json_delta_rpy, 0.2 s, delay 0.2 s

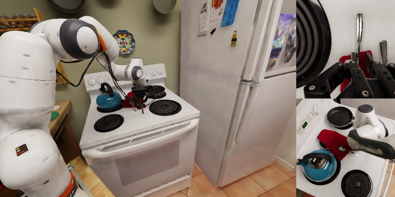R 599 147 26, -3 0 -100, -77 64 3, 21. Camera 39 -435 462, 67 60 -43, 64 -77 -9

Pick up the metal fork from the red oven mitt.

{"arm": {"position": {"x": -0.4, "y": 0.6, "z": -0.7}, "rotation": {"roll": 0.1, "pitch": -0.1, "yaw": 0.0}, "grip": 0.25}}
